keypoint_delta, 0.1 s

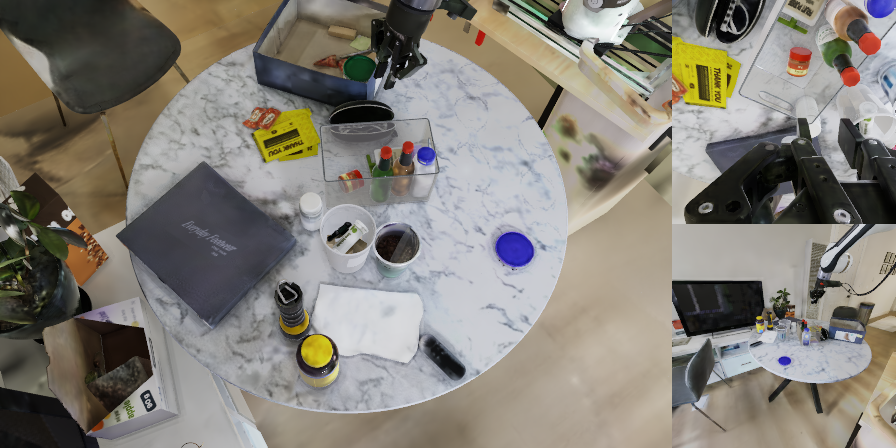R 94 769 701, -23 96 -18, 55 -2 -84, 29. Camera 1094, 0 89 45, 100 0 0

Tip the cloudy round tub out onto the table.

R476519462500497487498497497
